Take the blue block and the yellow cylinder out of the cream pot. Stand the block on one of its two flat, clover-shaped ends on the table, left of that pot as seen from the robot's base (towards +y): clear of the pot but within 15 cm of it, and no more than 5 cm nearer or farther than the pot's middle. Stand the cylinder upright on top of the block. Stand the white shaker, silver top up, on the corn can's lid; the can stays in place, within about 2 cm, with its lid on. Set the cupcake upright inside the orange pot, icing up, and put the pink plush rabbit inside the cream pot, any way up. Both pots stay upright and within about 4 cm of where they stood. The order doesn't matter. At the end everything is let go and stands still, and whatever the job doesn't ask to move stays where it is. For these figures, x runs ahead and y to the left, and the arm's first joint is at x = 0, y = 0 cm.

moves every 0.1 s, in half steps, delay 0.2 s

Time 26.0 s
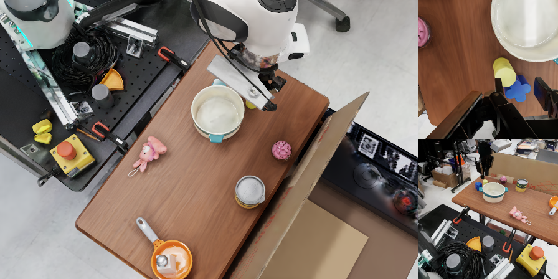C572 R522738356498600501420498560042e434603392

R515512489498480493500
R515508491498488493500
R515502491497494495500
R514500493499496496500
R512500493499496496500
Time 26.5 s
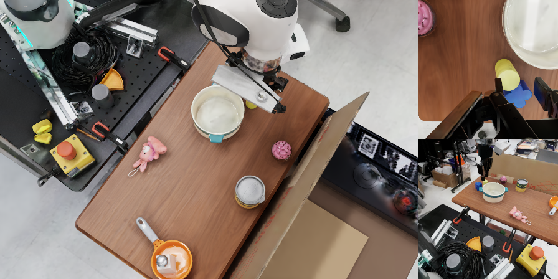C572 R523741356498600501413498550042e435605390

R512500493499496496500
R510502494
R507502496
R504502499
hold
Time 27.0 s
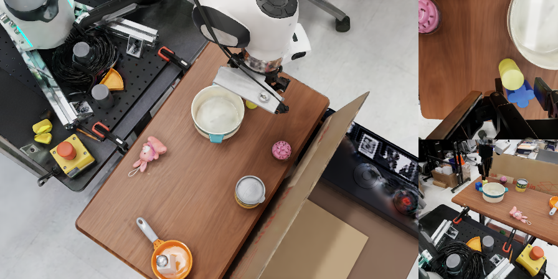C572 R524741355499600500412499548042e435605390

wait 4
R500520500
R502542500
R502554500
R502558500
R500546502
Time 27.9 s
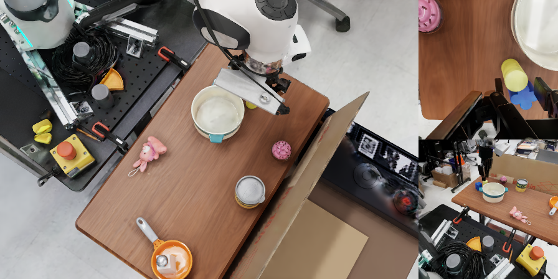C572 R525742355500600500412500547042e436606389

R500532500
R500514500
R500504498
hold
hold
